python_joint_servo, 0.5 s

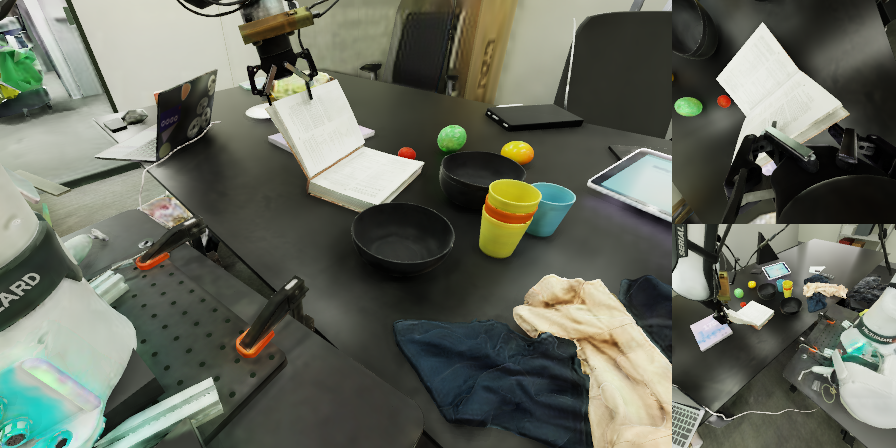R joints 19 34 12 -104 -29 135 -5, 576 289 179, 11 -19 -98, -81 55 -20, 90. Camera 49 -309 407, 60 54 -59, 65 -76 -3
arm.servo_j([0.330, 0.598, 0.214, -1.820, -0.507, 2.348, -0.095])
arm.gripper.move(0.090)

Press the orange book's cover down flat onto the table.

arm.servo_j([0.551, 0.848, 0.081, -1.602, -0.694, 2.361, 0.175])
